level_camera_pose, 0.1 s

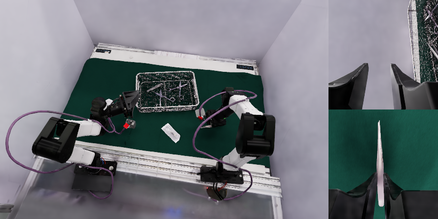R 257 888 392, -39 92 -7, -12 2 99, 8. L -133 744 487, 92 2 39, -1 100 -2, 33. Camera 932, 0 88 48, 100 0 0
R564722348461592493488502599008 L467686372592502539499600498033

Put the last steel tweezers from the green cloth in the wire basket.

R564715348460591494488501599000 L467686372592502539499600498034
